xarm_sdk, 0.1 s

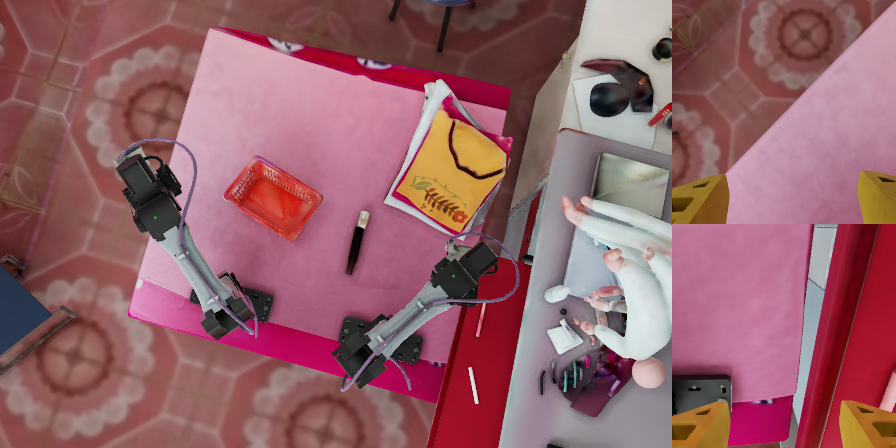R 138 -315 178, 1 -17 -98, 11 -98 17, 45. L 179 390 286, 36 40 -85, 75 -66 0, 54. Camera -100 -104 1957, 18 5 -98, 27 -96 0
right.set_servo_cartesian([137.5, -315.3, 178.2, 170.0, 0.7, 6.5])
right.set_gripper_position(410)
left.set_servo_cartesian([178.6, 390.4, 286.3, 179.9, -32.3, 48.5])
left.set_gripper_position(496)

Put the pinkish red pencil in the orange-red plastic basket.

right.set_servo_cartesian([130.6, -339.0, 189.8, 175.8, 0.0, 9.3])
right.set_gripper_position(413)
left.set_servo_cartesian([178.8, 390.5, 286.5, 179.9, -32.4, 48.5])
left.set_gripper_position(500)
